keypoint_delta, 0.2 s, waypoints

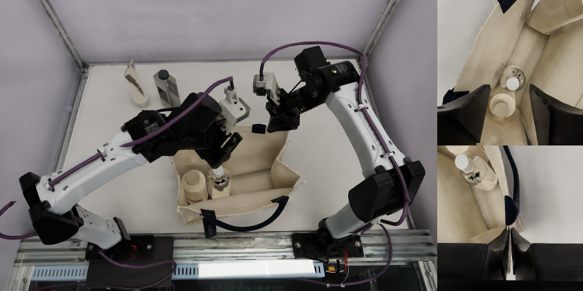R 120 698 451, -70 71 4, 17 11 98, 4. L -13 673 376, 55 72 41, 58 2 -82, 55. Camera 946, -2 87 49, 100 3 0

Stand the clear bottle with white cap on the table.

R500500500501501504499500495 L500531496502496497511498492
